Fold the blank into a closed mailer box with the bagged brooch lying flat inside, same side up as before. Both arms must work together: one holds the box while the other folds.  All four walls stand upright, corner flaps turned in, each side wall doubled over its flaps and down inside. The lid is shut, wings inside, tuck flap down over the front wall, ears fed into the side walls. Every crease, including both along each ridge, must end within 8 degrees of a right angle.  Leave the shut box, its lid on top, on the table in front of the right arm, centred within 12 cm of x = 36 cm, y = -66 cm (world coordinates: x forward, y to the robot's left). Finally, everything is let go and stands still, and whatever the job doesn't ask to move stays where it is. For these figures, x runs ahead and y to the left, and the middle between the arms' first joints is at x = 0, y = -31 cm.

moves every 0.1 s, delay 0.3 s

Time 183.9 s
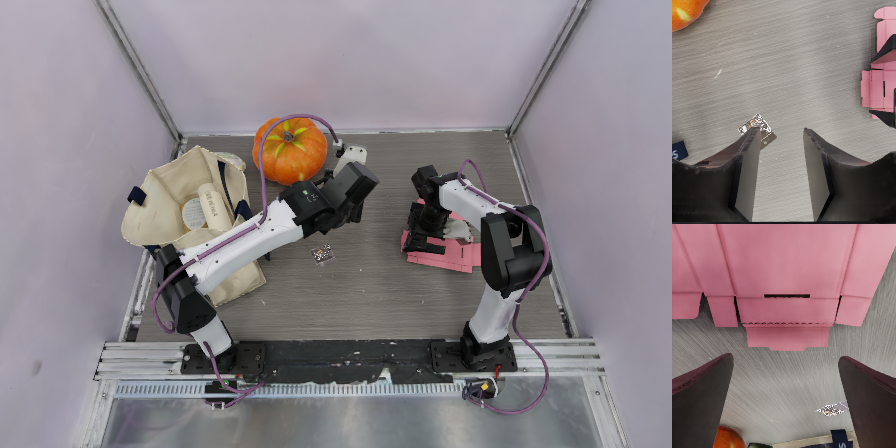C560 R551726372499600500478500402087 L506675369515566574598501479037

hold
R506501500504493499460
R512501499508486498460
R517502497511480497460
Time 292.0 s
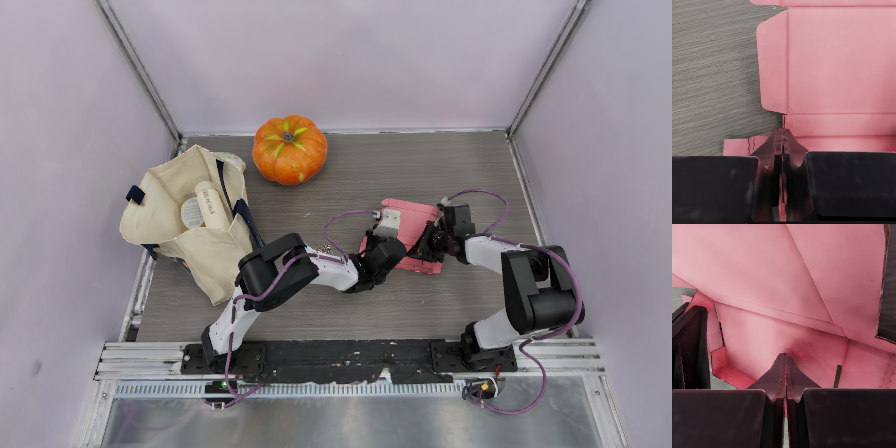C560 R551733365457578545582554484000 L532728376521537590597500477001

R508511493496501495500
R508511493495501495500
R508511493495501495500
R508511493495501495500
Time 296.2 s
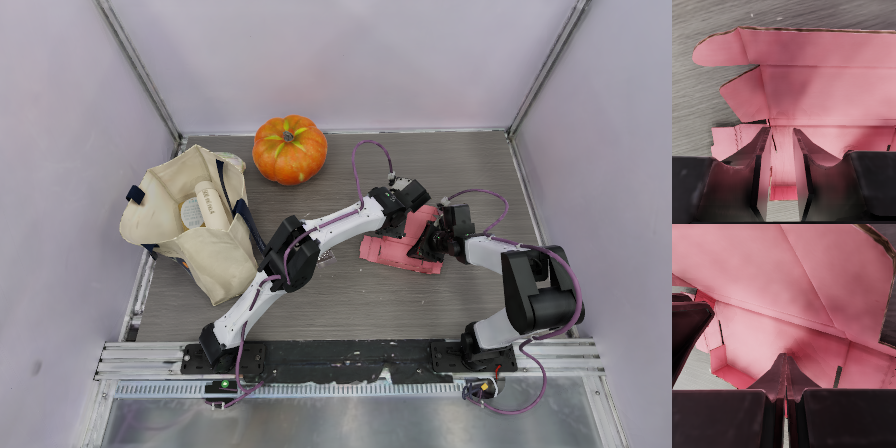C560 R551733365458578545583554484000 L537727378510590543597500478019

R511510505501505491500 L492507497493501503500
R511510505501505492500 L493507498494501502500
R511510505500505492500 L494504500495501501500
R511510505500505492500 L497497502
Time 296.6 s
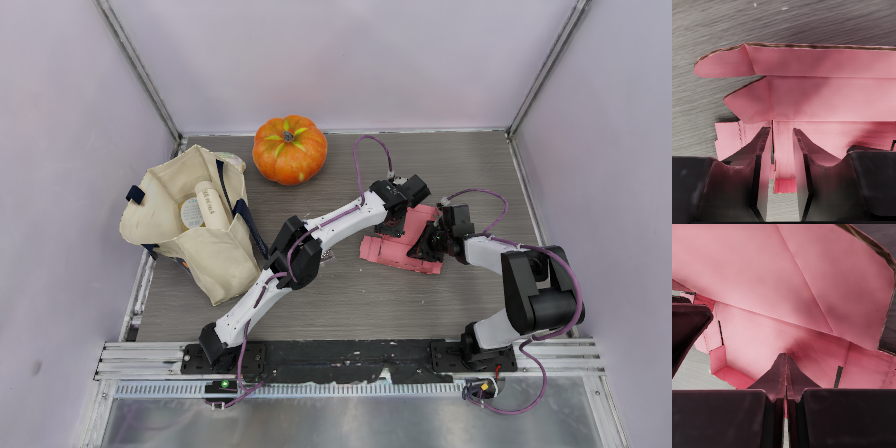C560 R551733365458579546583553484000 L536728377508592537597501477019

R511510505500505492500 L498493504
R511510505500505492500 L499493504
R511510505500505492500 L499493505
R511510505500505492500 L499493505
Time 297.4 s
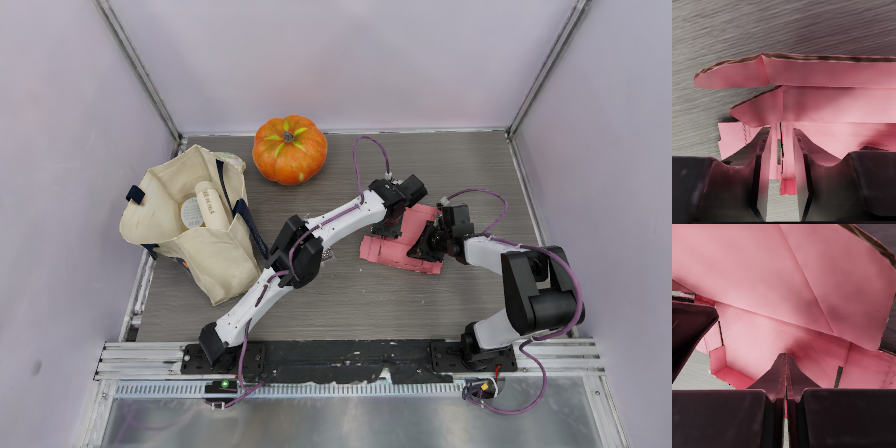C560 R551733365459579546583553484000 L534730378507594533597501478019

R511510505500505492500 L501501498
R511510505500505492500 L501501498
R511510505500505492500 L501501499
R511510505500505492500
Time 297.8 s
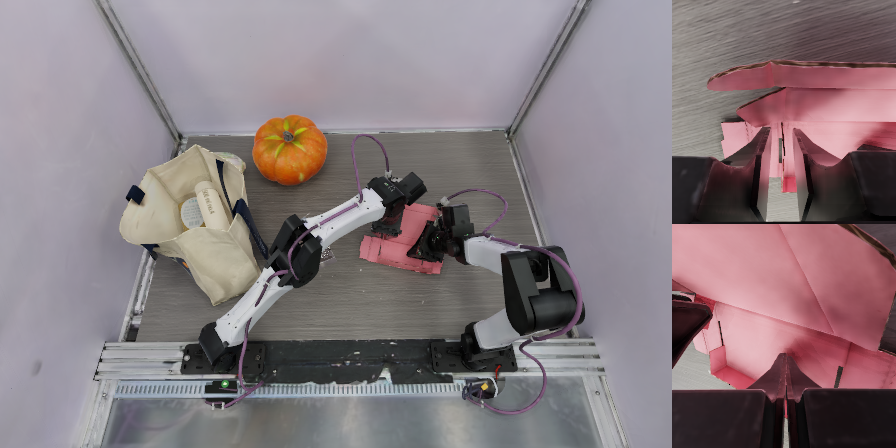C560 R551733365459579546583553484000 L534729378507594533597500477019

R511510505500505492500
R511510505500505492500
R511510505500505492500
R511510505500505492500 L500502498500500501495
R511510505500505492500 L499502498500500501495
R511510505500505492500 L498502497500500501495
R511510505500505492500 L497503497500499501495
R511510505500505492500 L497503497500499501495
R511510505500505492500 L497502498501499500495
R511510505500505492500 L499499499501499499495
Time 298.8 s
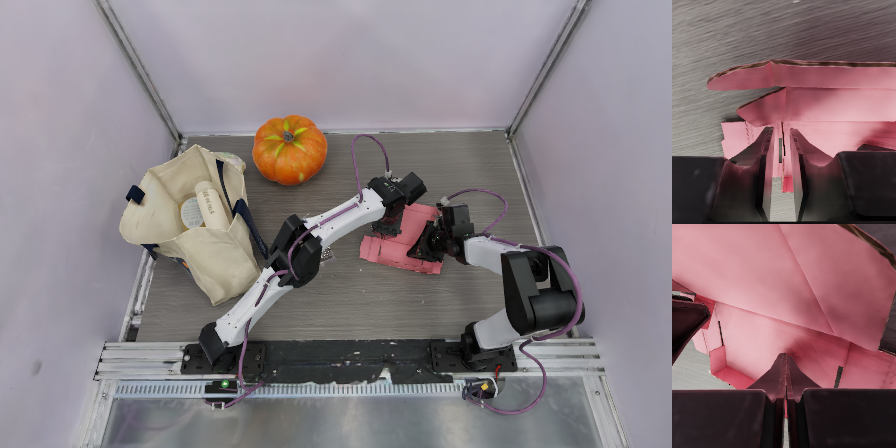C560 R551733365459579546583553484000 L534729378507594533597501477013

R511510505500505492500 L500497500502499499495
R511510505500505492500 L503490502503499498500
R511510505500505492500 L500489503
R511510505500505492500 L500490503
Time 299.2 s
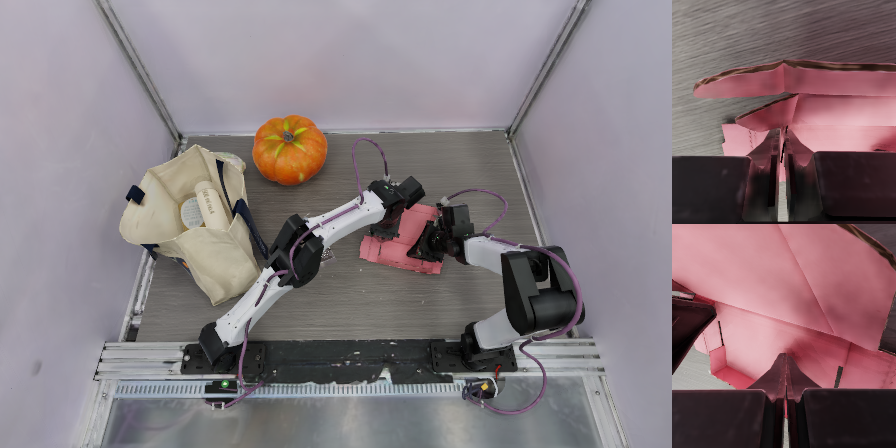C560 R551733365459579546583553484000 L532733376505595531597502477003

R511510505500505492500 L500490503
R511510505500505492500 L500490503
R511510505500505492500 L500490503
R511510504500505492500 L500491502
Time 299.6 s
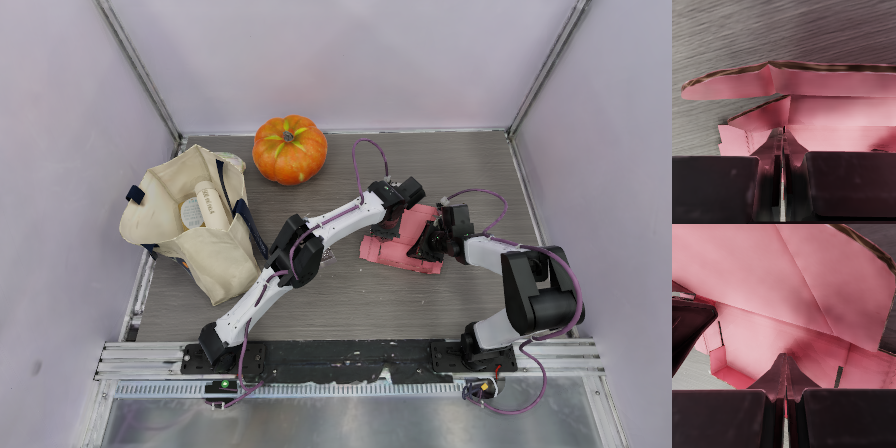C560 R551733365459579546583553484000 L533733376506595531597502477001

R511510504500505492500 L501491502
R512510504500505492500 L501491502
R512510503500505492500 L501492501
R512510503499505492500 L501492501
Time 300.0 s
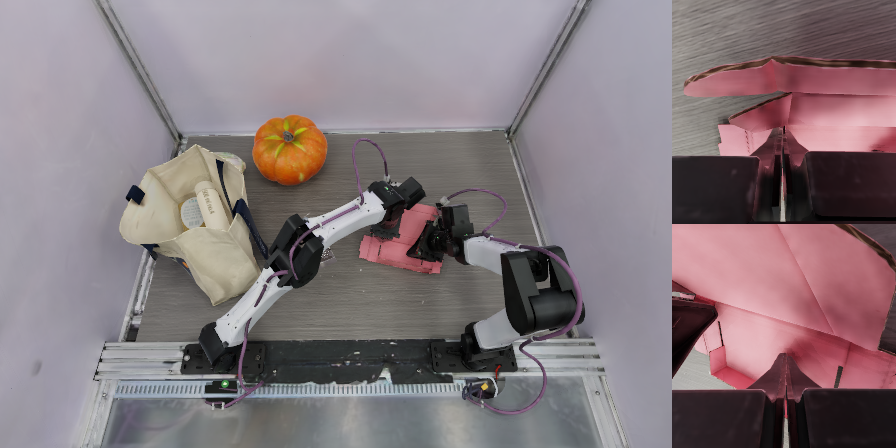C560 R551733365459579546583553484000 L533732376505595532597502478001

R512511503499505492500 L502493501
R513511502499505492500 L502494500
R513511502499505492500 L502495500
R513511502499505492500 L502496500
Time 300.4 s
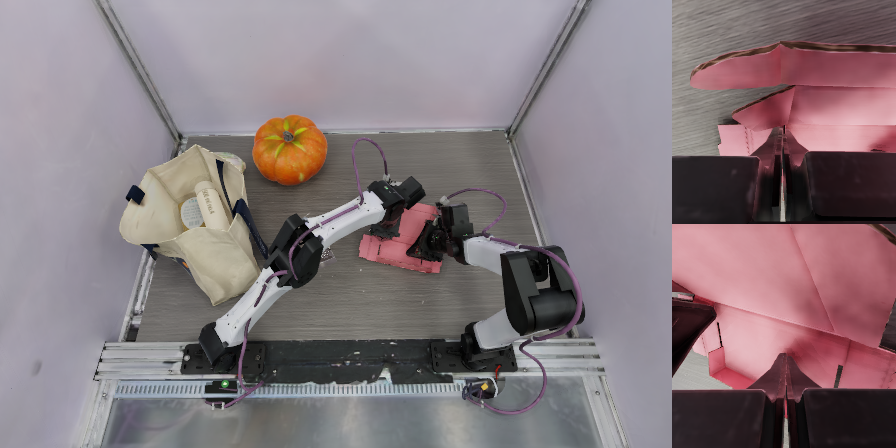C560 R551733365459578547583553484000 L532732377505594533598503478001

R512511499499505492500 L501496498505501497500
R511511497499505492500 L501496497511501496500
R511511495499505492500 L501497497517501495500
R513511493499506492500 L506499500521501494500
R514514493496505492500 L510505504523500493500
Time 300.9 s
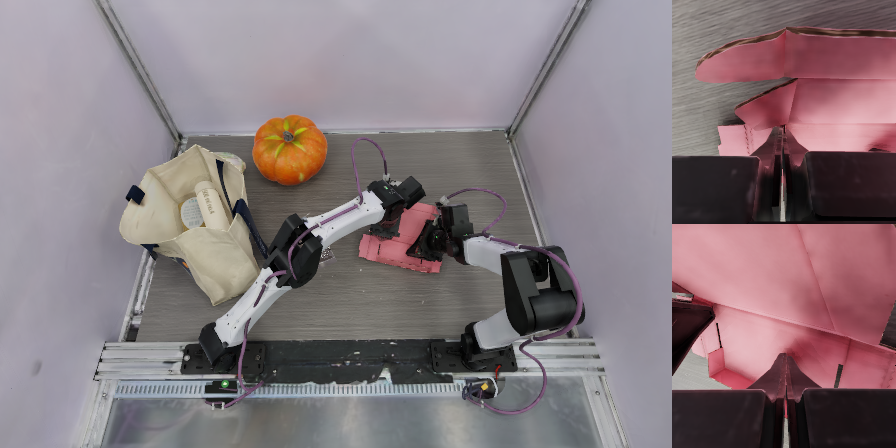C560 R551733365459578547583553484000 L532731376505594534598502478001

R515515494494505492500 L512509507523500492500
R515515494492503492500 L513510509524500491500
R515515494491502492500 L513509509524500491500
R515515493489501493500 L513508508524500491500
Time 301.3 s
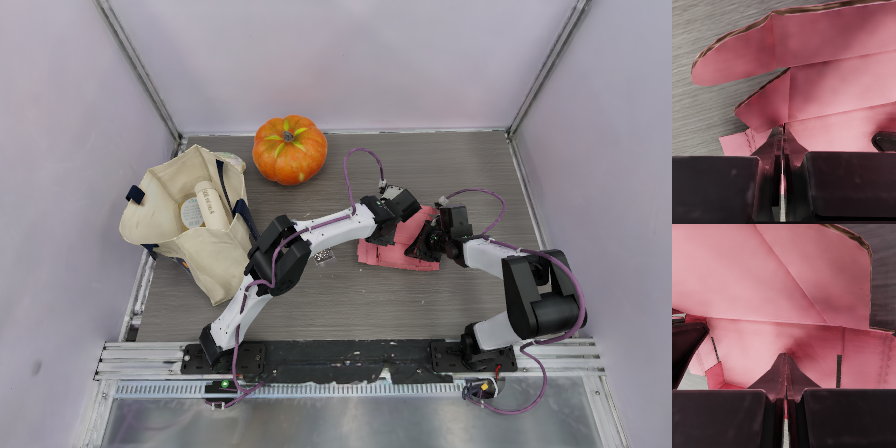C560 R549732365458577548583554486000 L529728373508587549597504477001

R514514492489500493500 L513507507525500492500
R514514492491500493500 L513505508519500493500
R514513492493501493500 L513505509514500494500
R514513492494501493500 L513504509508500495500
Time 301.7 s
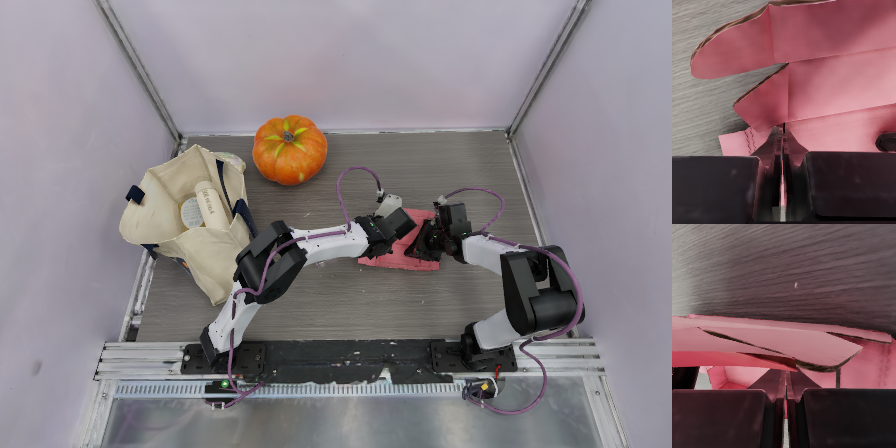C560 R549732365457579544583554484000 L529729372512574566597504477001

R514513492494501493500 L513505508506500495500
R513513492494501493500 L512506507505500495500
R513513492494501493500 L511506507505500495500
R513513491495502493500 L511506506505500495500
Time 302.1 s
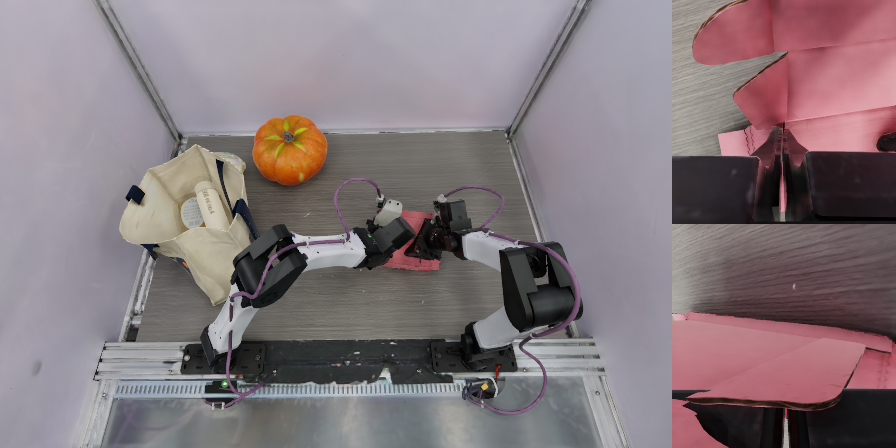C560 R550732365457580542583553484000 L529729373513569571597505477001

R512513491495502493500 L510506506504500495500
R512513491494502493500 L510505505503500496500
R512513491494502493500 L509505504502500496500
R512513491494502493500 L508505503501500497500
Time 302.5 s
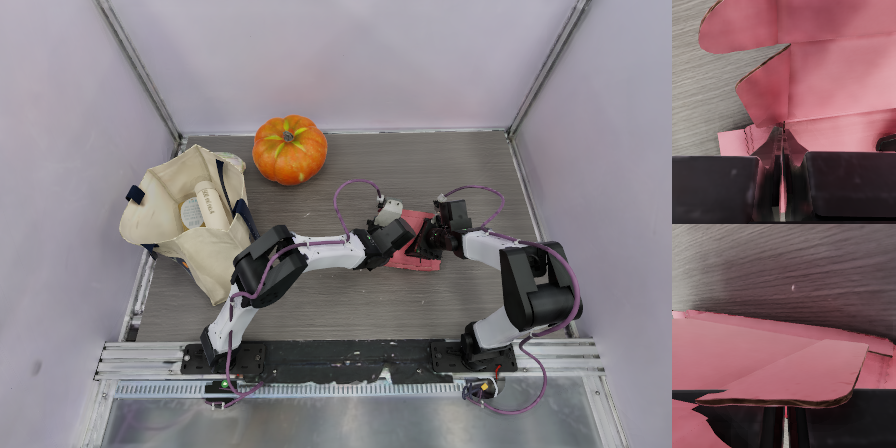C560 R550732365457580542583553484000 L530729373514567573597504477001

R512513491494501494500 L507504502
R511513491494501494500 L505503500
R510512490494501494500 L503502499
R509512490494501495500 L502502498
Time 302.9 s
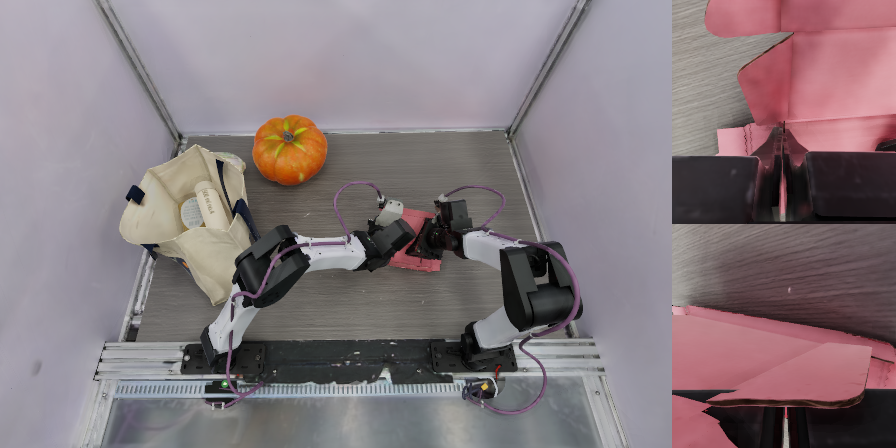C560 R551732366459580543584552483000 L531730375515564575597503478001

R510512490494501495500 L502502498
R510512490494501495500 L502501498
R509512489494501495500 L502501498
R508512489494501495500 L502501498
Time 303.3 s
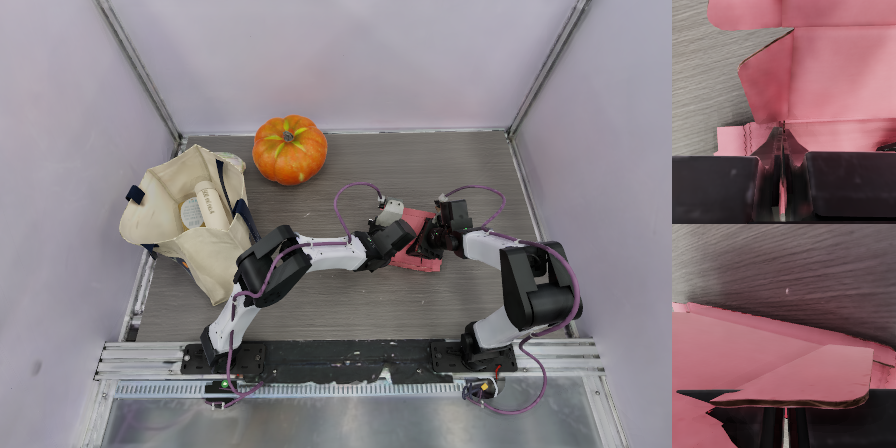C560 R551733366459580543584552483000 L531730375515564576598503478001

R509512489494501495500 L502501498
R509512490494501495500 L502501498
R509512490494501495500 L502501498
R509512490494501495500 L501500498
R509512490494501495500
R509512490494501495500
R509512490494501495500 L500500499499501500519
R509511490494501495500 L500500499499501500519
R509511491495501495500 L499500499500500500515
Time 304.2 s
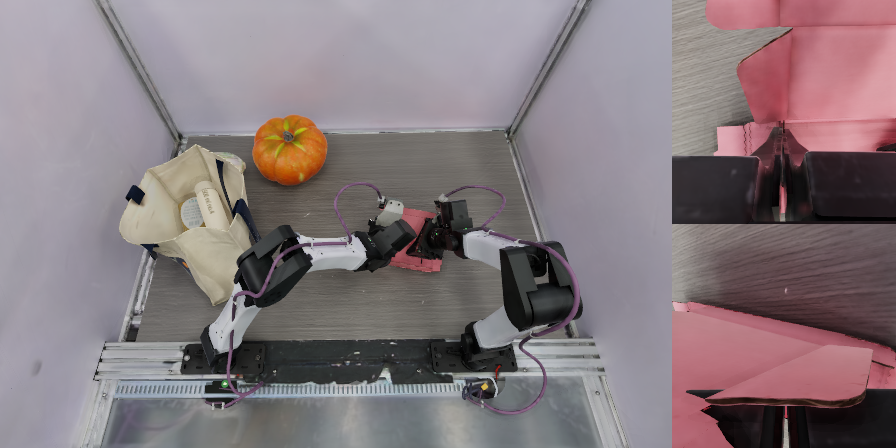C560 R551733366459581543584552483000 L532730375515564575598502478001

R508510491495501496500 L490504500500499504500
R508510491495501496500 L485508500500498506500
R508510491495501496500 L485508500500498506500
R507510491495501496500 L486508500500498506500
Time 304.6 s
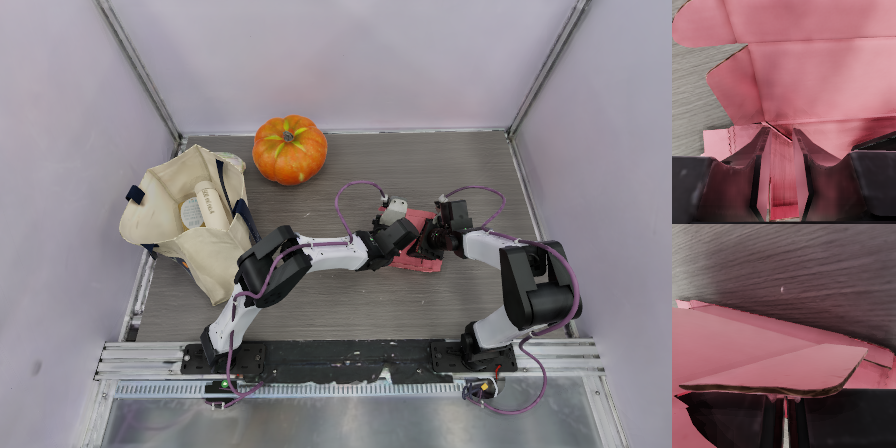C560 R551733365459581542584551482000 L536729374521563574597497475020

R507510491495501495500 L486508499500498506500
R507510491495501496500 L487507499500498505500
R508510492495501496500 L489506499500499505500
R508510492495501496500 L492504499500499504500
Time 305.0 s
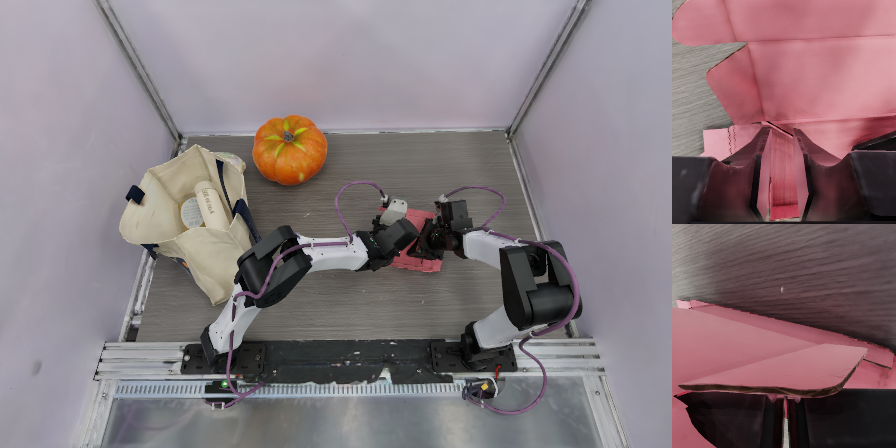C560 R551733365459581542584551482000 L535729374521563575597497476020

R508510491495501496500 L497500501
R507510491495501495500 L500498501
R507510491495501496500 L502497501
R508510491495501496500 L503497501
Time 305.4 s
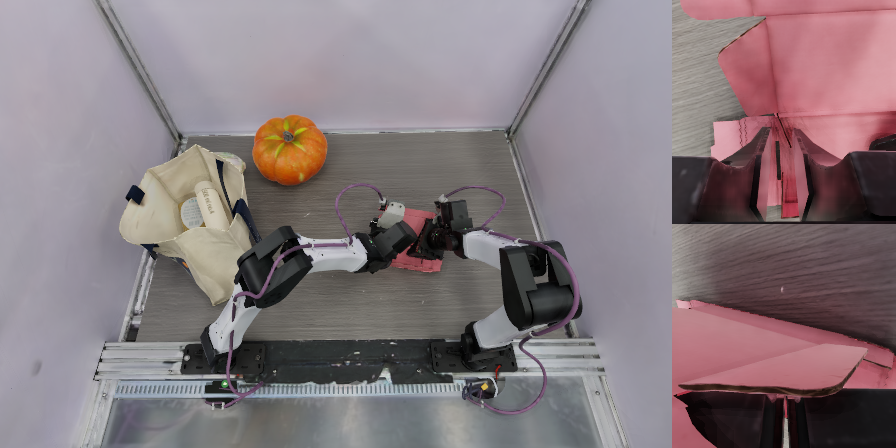C560 R551733365459581542584551482000 L532731373517565574597501477020

R508510491495501496500 L503497501
R508510491495501496500 L503497501
R508510491495501495500 L503498501
R507510491495501496500 L503498501
R508510491495501496500 L503498501
R508510492495501496500 L503498501
R508510491495501495500 L503498501
R507510491495501496500 L503498501
R508510491495501496500 L503498501
R508510492495501496500 L503498501
R508510492495501496500 L502498501
R507510491495501495500 L502498501
R507510491495501496500
R508510491495501496500
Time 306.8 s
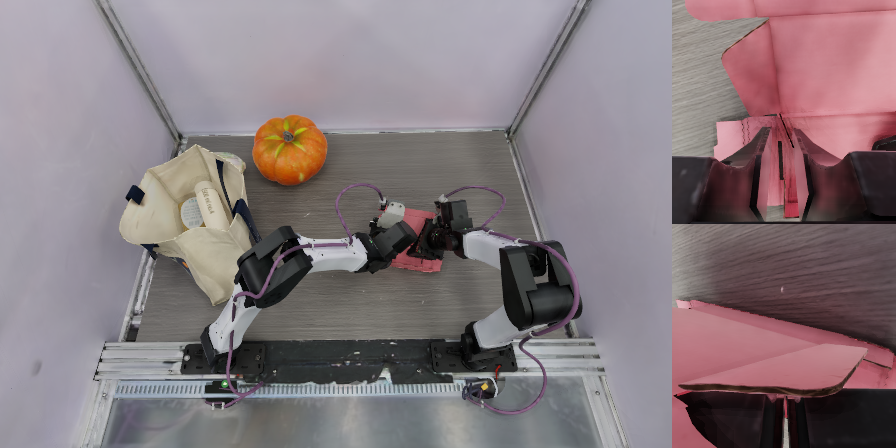C560 R551733365459581542584551482000 L532731374516564575597502477020

R508510492495501495500
R508510491495501496500
R508510491495501496500
R508510492495501496500 L499500500498499500500
R507510491495501496500 L498500501496497500500
R507510491495501495500 L497500502494495501500
R507510491495501496500 L494502502492494501500
R508510491495501496500 L491508500492495502500
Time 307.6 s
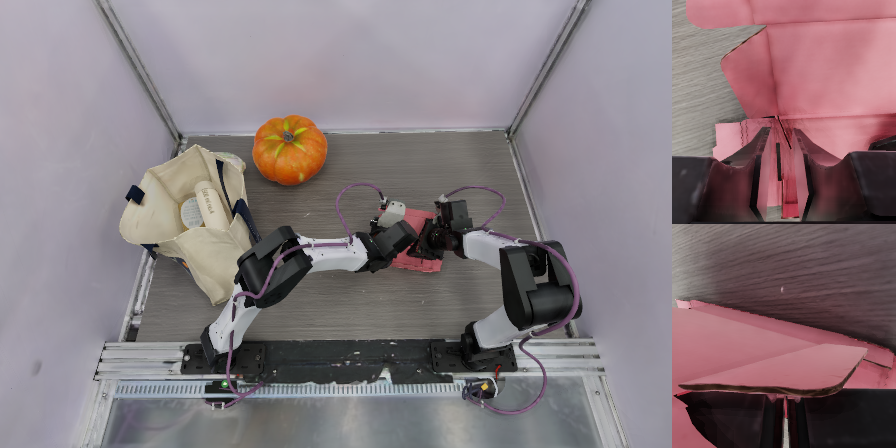C560 R551733365459581542584551482000 L533729374517564575597502477020

R508510491495501496500 L488516498493496504500
R508510492495501496500 L488520496494497505500
R507510491495501496500 L491518496495498504500
R507510491495501495500 L493517497496498503500
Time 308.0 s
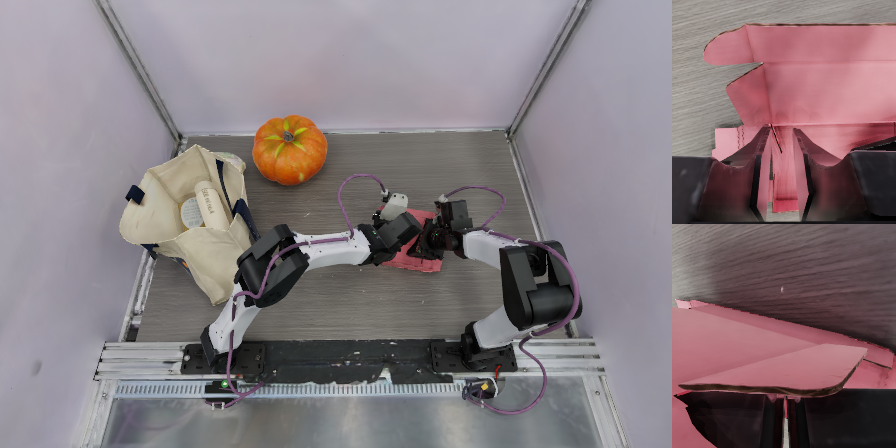C560 R551733365459581542584551482000 L534725375516566574598499480020

R507510491495501496500 L495514498497498502500
R508510492495501496500 L496510500
R508510492495501495500 L498504501
R508510492495501496500
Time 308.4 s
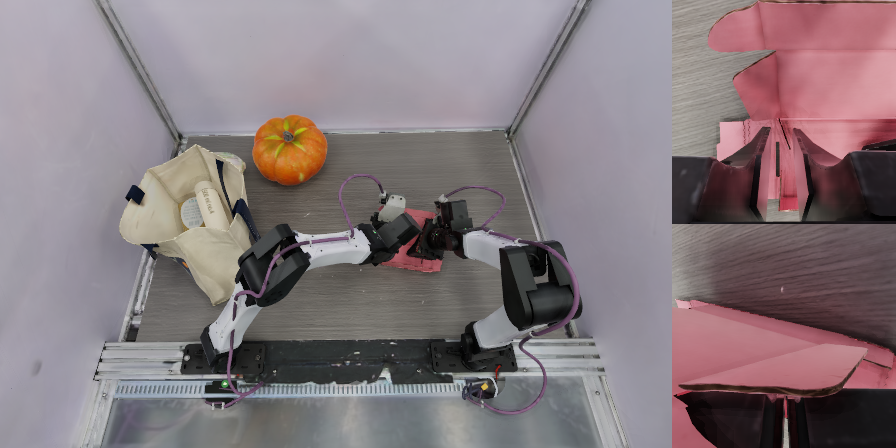C560 R551733365459581542584551482000 L533728374513568572598501481020

R508510491495501496500 L500498501
R508510492495501496500 L501498500
R507510491495501495500 L501498500
R507510491495501495500 L501498500
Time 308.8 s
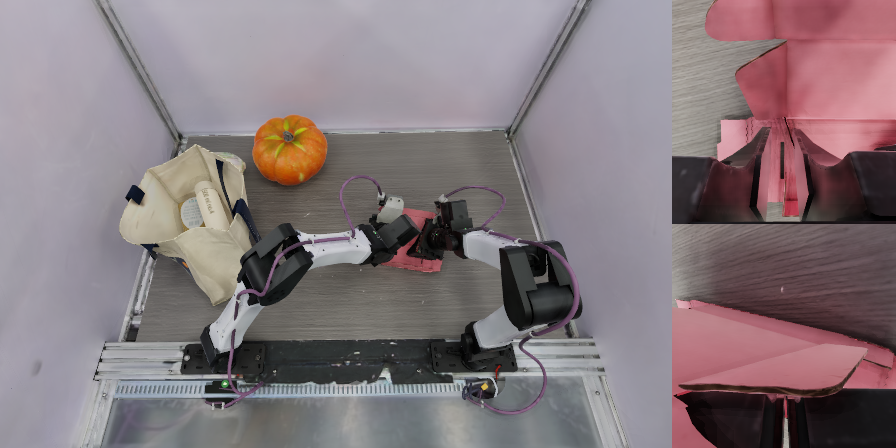C560 R551733365459581542584551482000 L531730374511570571598502483020

R508510491495501496500 L501498500
R508510491495501496500
R508510492495501496500
R508510491495501495500 L501498500
R507510491495501496500
R507510491495501496500
R508510491495501495500
R508510491495501496500
R508510491495501496500
R508510491495501496500
R508510491495501495500
R507510491495501496500
R508510491495501496500 L500498500500500500495
R508510491495501496500 L500499500500500500495
R508510492495501495500 L500499500500500500495
R507510491495501496500 L500499500500500500495
R508510491495501496500 L501499500500500500495
R508510491495501496500 L500499500500500500495
R508510492495501496500 L500499500500500500495
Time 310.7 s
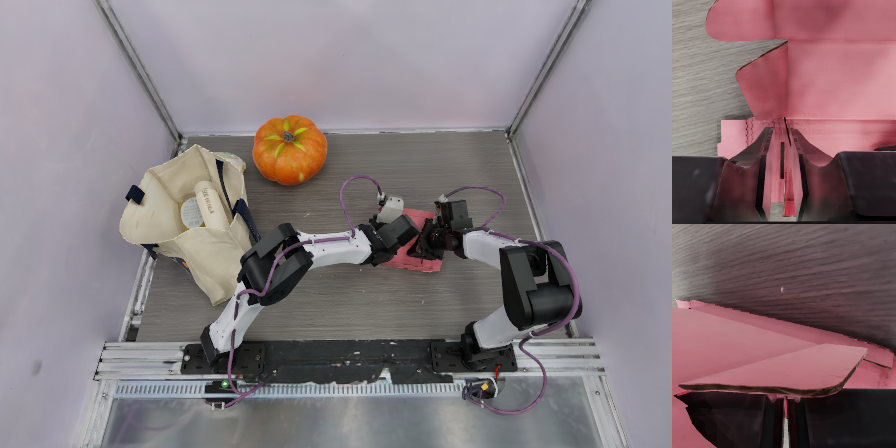C560 R551733365459581542584551482000 L532730374511570571598502483014

R507510491495501496500 L500499500500500500495
R507510491495501495500
R507510491495501495500
R508510492495501496500
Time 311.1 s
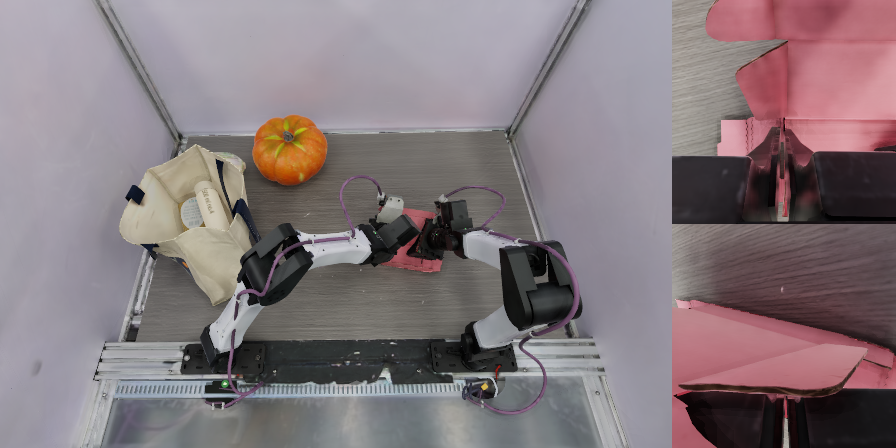C560 R551733365459581542584551482000 L531730374511570571598502483003

R508510491495501496500 L500499500503500499500
R508510492495501496500 L500499499506500499500
R507510491495501496500 L500499499509500498500
R507510491495501496500 L499500499512500498500
R507510491495501495500 L498499501513499498500
R508510492495501495500 L498500501513499498500
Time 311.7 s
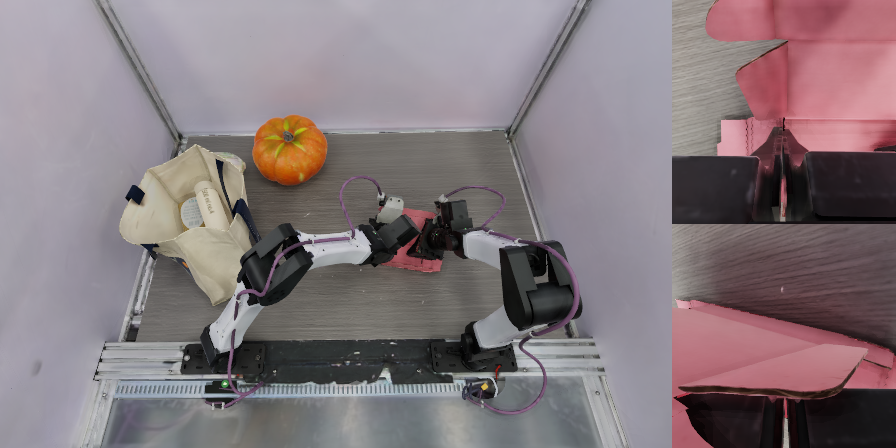C560 R551733365459581542584551482000 L531730374511569572598502483001

R508510492495501496500 L498500501512500498500
R508510492495501496500 L498499501513500498500
R508510492495501496500 L499499501509500498500
R507510491495501496500 L499499501507500499500
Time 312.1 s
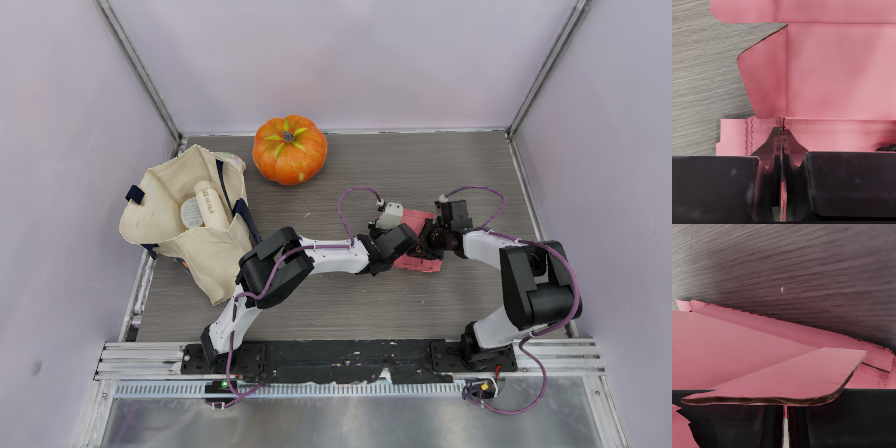C560 R551733365459581542584551482000 L531731374512561578599502483001

R507510491495501495500 L499499501504500499500
R507510491495501496500 L499499501503500499500
R508510491495501496500 L498499501503500499500
R508510491495501496500 L498499501
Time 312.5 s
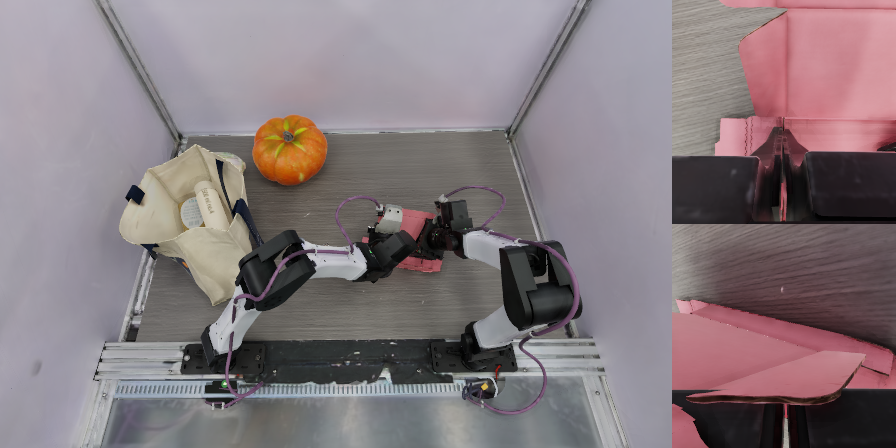C560 R551733365459581542584551482000 L531731374513555582599502483001

R508510491495501496500
R507510491495501496500
R507510491495501496500
R507510491495501496500
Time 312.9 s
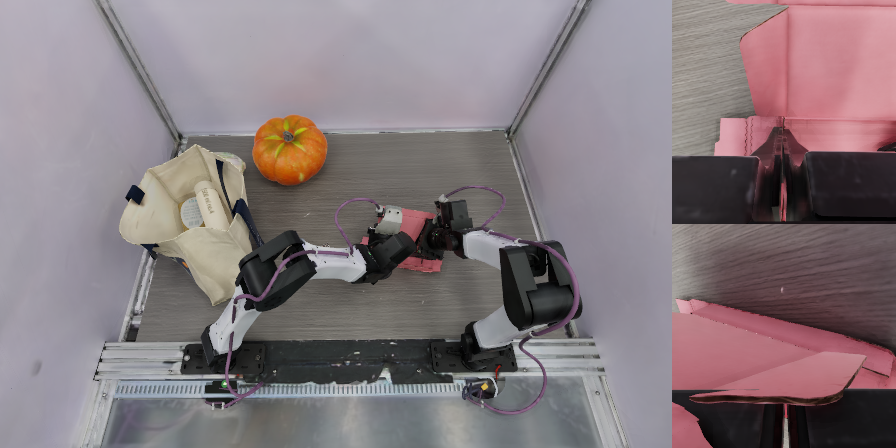C560 R551733365459581542584551482000 L531731374513553583599502483001

R508510491495501496500
R508510491495501496500
R508510491495501496500 L500499499499500500519
R507510491495501496500 L500499499499500500519
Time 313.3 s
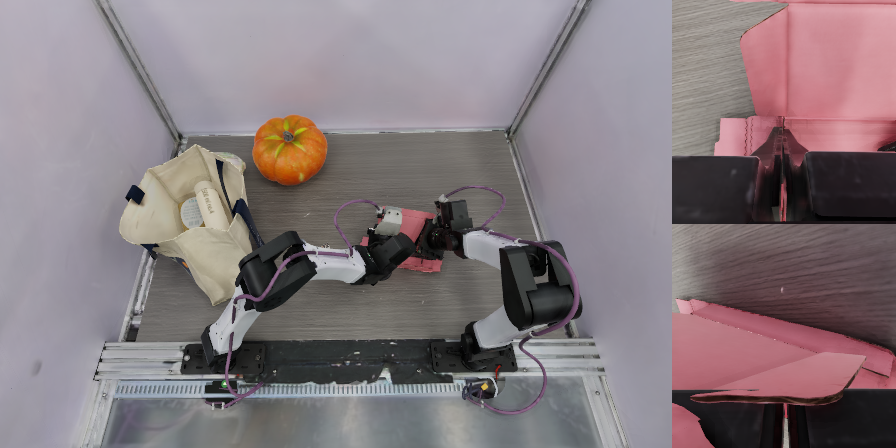C560 R551733365459581542584551482000 L531731374514553584599501483001

R507510491495501496500 L500499499499500500516
R507510491495501496500
R508510491495501496500
R508510491495501496500
R508510491495501496500
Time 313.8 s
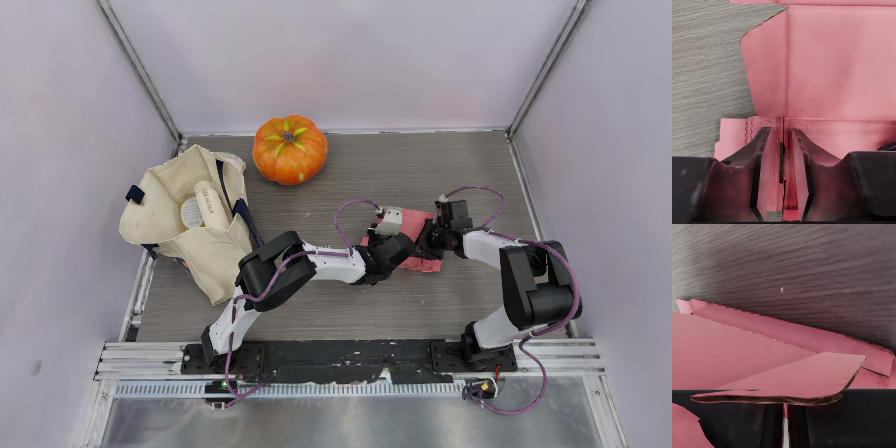C560 R551733365459581542584551482000 L532730374514552584599501483020

R507510491495501496500
R507510491495501496500
R507510491495501496500
R508510491495501496500
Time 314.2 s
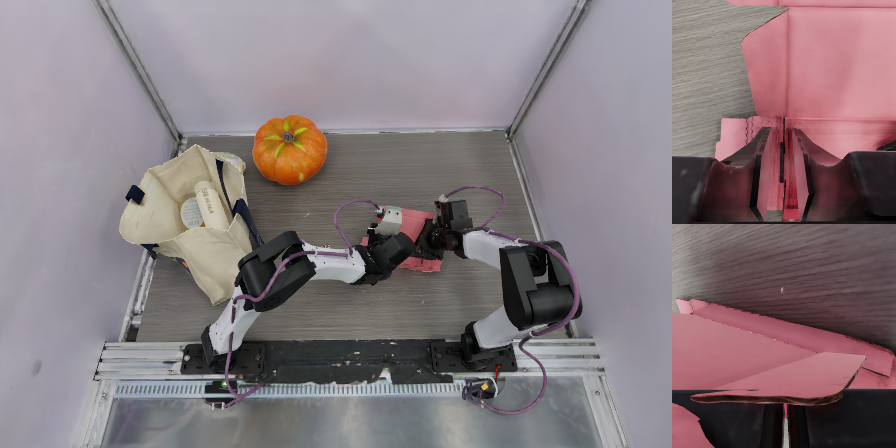C560 R551733365459581542584551482000 L531730374514553584599502483020

R508510491495501496500 L502499501
R507510491495501496500 L502499501
R507510491495501496500 L502499501
R507510491495501496500 L502499501
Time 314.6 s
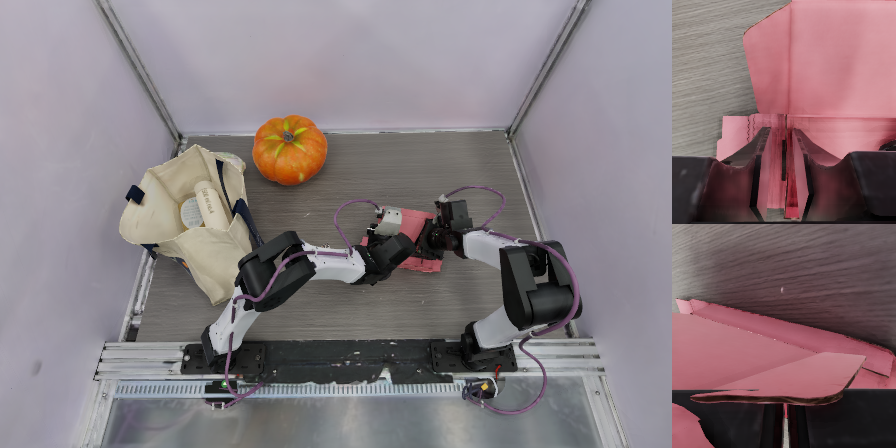C560 R551733365459581542584551482000 L531731373513553583599502483020

R508510491495501496500 L502499501
R508510491495501496500 L501499501
R508510491495501496500 L501499501
R507510491495501496500
R507510491495501496500
R507510491495501496500 L501495500500501500500
R508510491495501496500 L501490498499501500500
R508510491495501496500 L500484496497501501500
R508510491495501496500 L499478494495501501500
R507510491495501496500 L495476492493501502500
R507510491495501496500 L490480490491500502500
R507510491495501496500 L477492492487501500500
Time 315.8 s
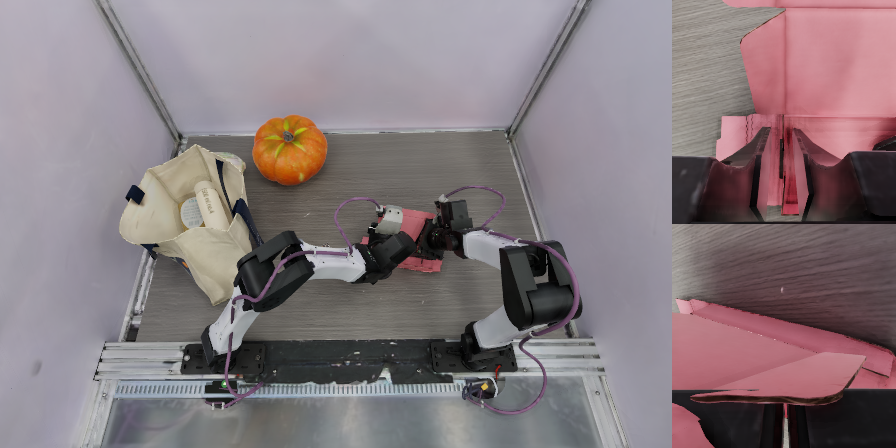C560 R551733365459581542584551482000 L532729373514554583598502482020

R508510491495501496500 L466503495484501498500
R508510491495501496500 L468510498487500498500
R508510491495501496500 L465516498487500498500
R507510491495501496500 L471520494487501498500
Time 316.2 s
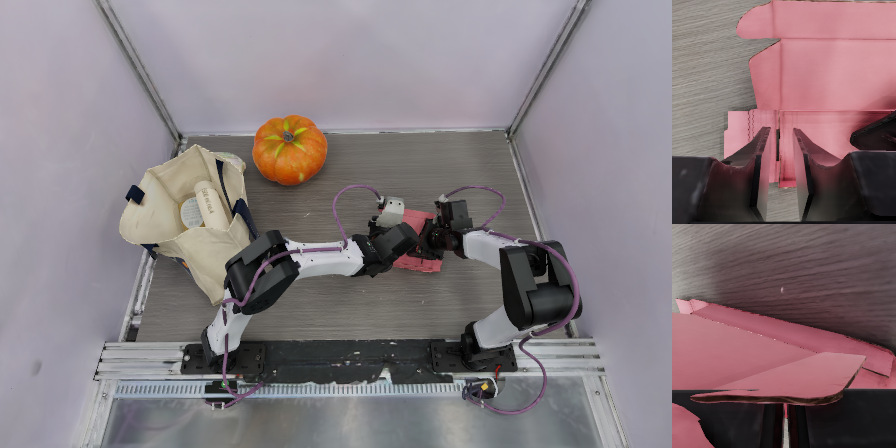C560 R551733365459581542584551482000 L531719371518560578598496481020

R507510491495501496500 L473521491487503498500
R507510491495501496500 L477516494489502498500
R508510491495501496500 L483516496493501499500
R508510491495501496500 L489518495495501500500
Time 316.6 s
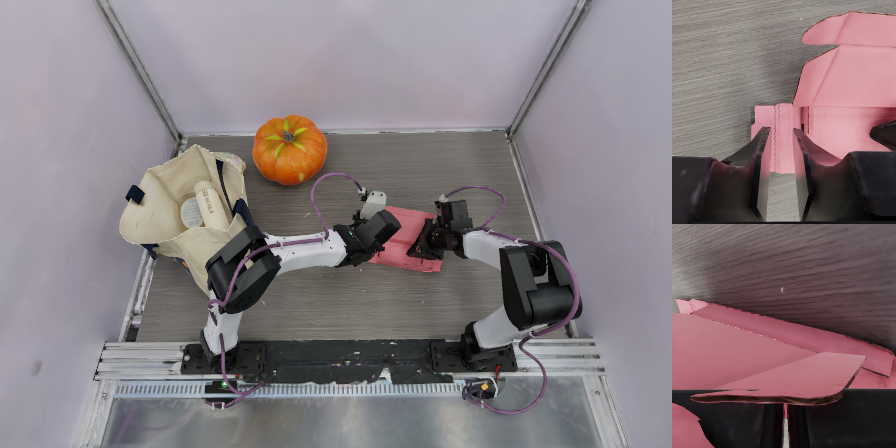C560 R551733365459581542584551482000 L522721372520567571598490482020

R508510491495501496500 L491523493496501501500
R507510491495501496500 L491523495497501501500
R507510491495501496500 L492522498
R507510491495501496500 L492522499
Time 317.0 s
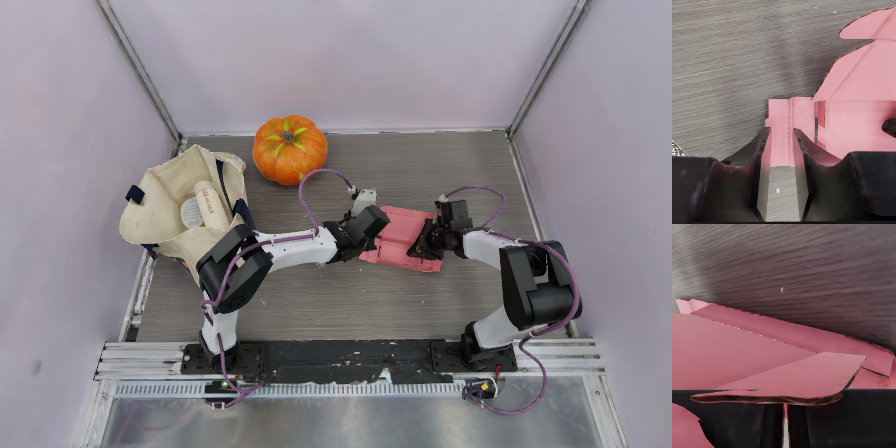C560 R551733365459581542584551482000 L519722372522570568598487482020

R508510491495501496500 L492520500
R508510491495501496500 L492519500
R508510491495501496500 L492518499
R507510491495501496500 L492518499499499503500
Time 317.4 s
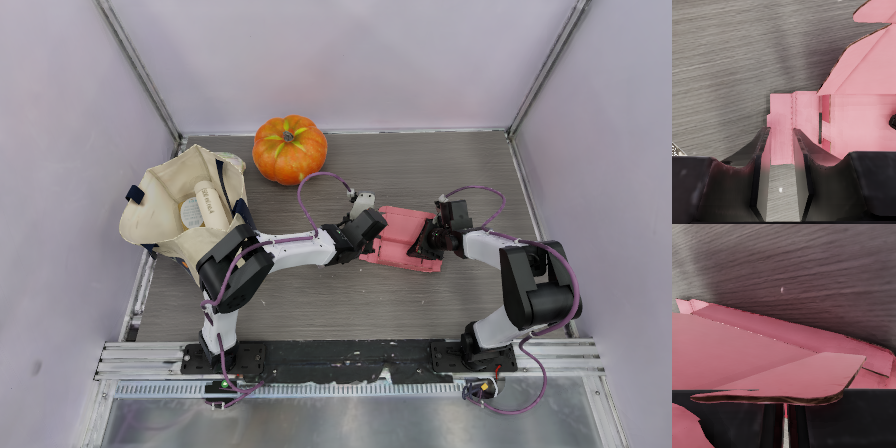C560 R551733365459581542584551482000 L519724371523570567597486482020

R507510491495501496500 L491519499498499503500
R507510491495501496500 L491518499498499503500
R508510491495501496500 L491517499498499503500
R508510491495501496500 L494514499499500503500
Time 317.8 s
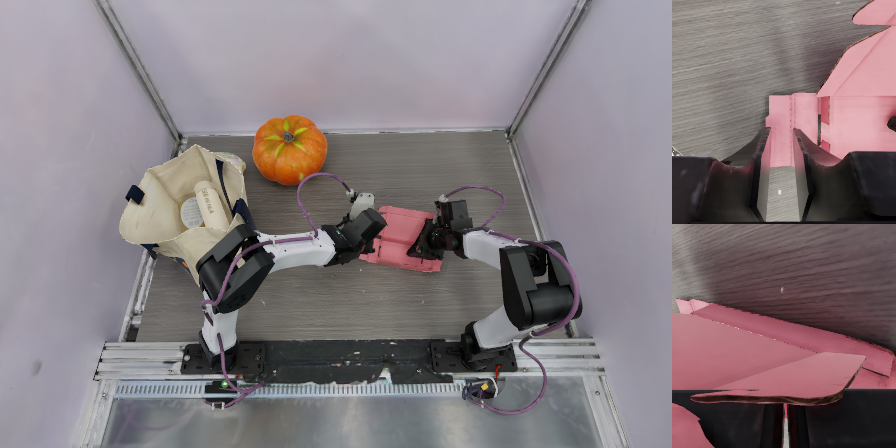C560 R551733365459581542584551482000 L519724371524570568597485481020

R508510491495501496500 L497510499
R507510491495501496500 L499507499
R507510491495501496500 L500503500
R507510491495501496500
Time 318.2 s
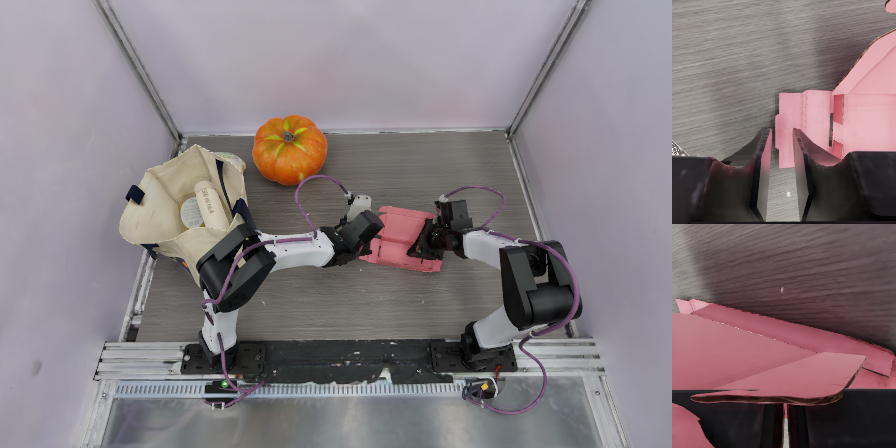C560 R551733365459581542584551482000 L517728371522571567598486483020

R508510491495501496500
R508510491495501496500
R508510491495501496500 L501500495500500500513
R507510491495501496500 L502501491500500500513
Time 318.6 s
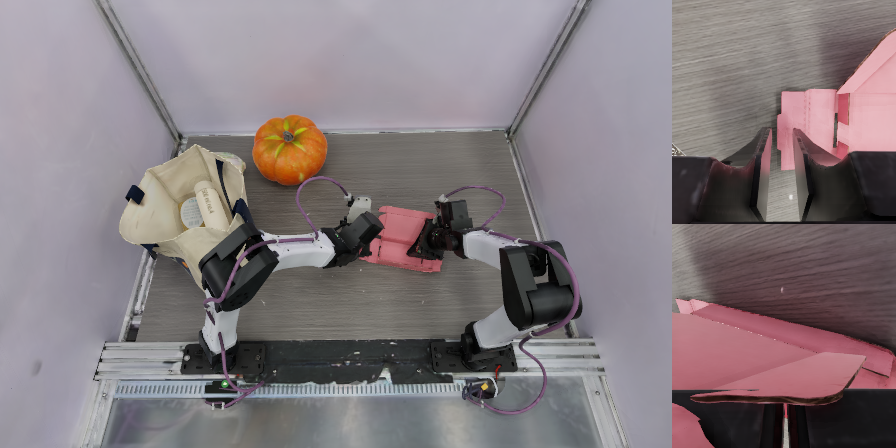C560 R551733365459581542584551482000 L517729371522571567598487482020

R507510491495501496500 L502503488500500499510
R507510491495501496500 L502502487
R508510491495501496500 L503500487
R508510491495501496500 L506497488
